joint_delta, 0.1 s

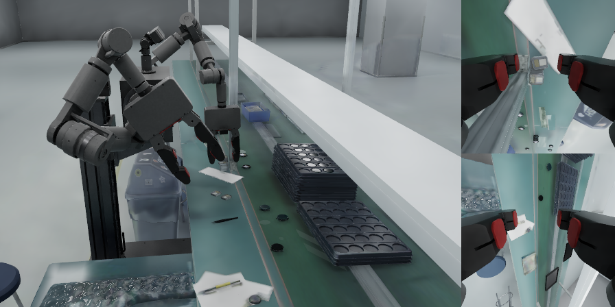R joints 140 27 106 109 -50 109 -64, 179 -494 371, 55 3 -83, 83 0 55, 106. L joints 143 -80 43 108 62 56 16, 347 352 69, 3 10 -99, -100 5 -3, 106. Camera 94 -1768 879, 13 93 -34, 99 -13 0

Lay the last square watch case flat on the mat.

L502498504505509492493500
